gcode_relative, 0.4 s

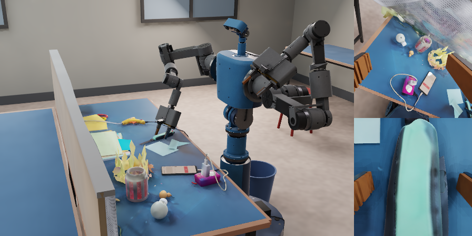R 354 -188 18, 43 18 -88, 38 -93 0, 68. L 226 490 447, 80 1 -60, 31 -86 41, 68. Camera 950 1675 828, -32 -88 -34, -94 35 0

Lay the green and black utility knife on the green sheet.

T1 G91 G1 X0.0 Y0.0 Z0.0 A0.1 B0.0 C0.4 S62.6
